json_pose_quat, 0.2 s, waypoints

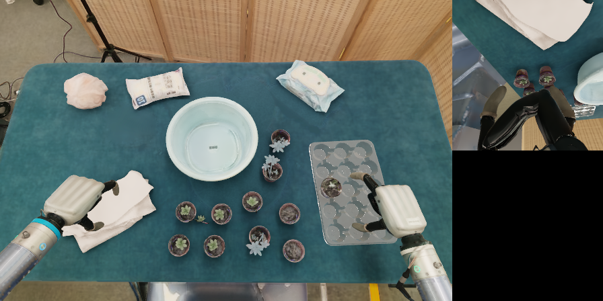R 341 -325 156, 27 63 -72, 94 -1 34, 102, tips -24 72 137, -34 160 141, -29 81 87, -42 78 75, -55 82 61. L 357 256 177, -19 -48 -86, 92 -38 1, 66, tips 33 81 126, 49 137 137, 46 76 89, 53 76 66, 69 76 56. Camera 209 -26 859, 37 0 -93, -6 -100 -2
{"right": {"position": [0.341, -0.325, 0.156], "rotation": [0.119, -0.619, -0.692, -0.352], "gripper": 0.102, "thumb": [-0.024, 0.072, 0.137], "index": [-0.034, 0.160, 0.141], "middle": [-0.029, 0.081, 0.087], "ring": [-0.042, 0.078, 0.075], "little": [-0.055, 0.082, 0.061]}, "left": {"position": [0.357, 0.256, 0.177], "rotation": [0.151, 0.802, 0.534, -0.219], "gripper": 0.066, "thumb": [0.033, 0.081, 0.126], "index": [0.049, 0.137, 0.137], "middle": [0.046, 0.076, 0.089], "ring": [0.053, 0.076, 0.066], "little": [0.069, 0.076, 0.056]}}

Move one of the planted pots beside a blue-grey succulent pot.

{"left": {"position": [0.357, 0.267, 0.177], "rotation": [0.150, 0.802, 0.535, -0.217], "gripper": 0.073, "thumb": [0.032, 0.082, 0.126], "index": [0.049, 0.136, 0.137]}}
